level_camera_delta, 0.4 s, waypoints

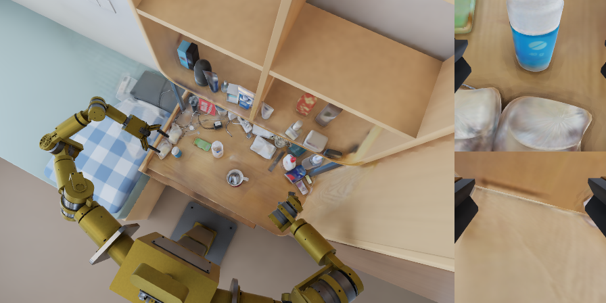R 300 1267 -7, 18 98 -4, 19 0 98, 67. L -322 1350 319, 61 74 -30, -45 0 -89, 79. Camera 1500, 1 98 20, 100 -1 0

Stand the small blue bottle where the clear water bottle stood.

done
